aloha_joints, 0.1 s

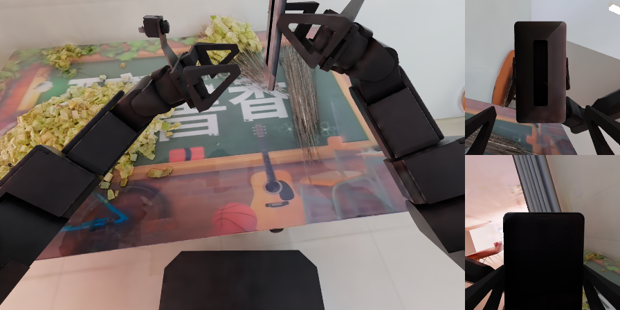R joints -33 23 26 -90 -89 46 33, 547 -47 278, 10 93 36, 96 0 -28, 82. L joints 32 -28 -39 87 79 -50 -13, 529 25 220, 11 -92 37, -96 1 30, 99. Torso joints 120. Base. Camera 220 25 441, 50 0 -87, -1 -100 -1
[0.563, -0.480, -0.676, 1.523, 1.372, -0.866, -0.228, 0.99, -0.579, 0.403, 0.456, -1.562, -1.549, 0.804, 0.574, 0.82, 0.120, 0.000, 0.000, 0.000]

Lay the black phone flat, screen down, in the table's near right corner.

[0.563, -0.480, -0.676, 1.523, 1.372, -0.866, -0.228, 1.00, -0.579, 0.402, 0.456, -1.562, -1.549, 0.804, 0.574, 0.70, 0.120, 0.001, -0.009, -0.020]
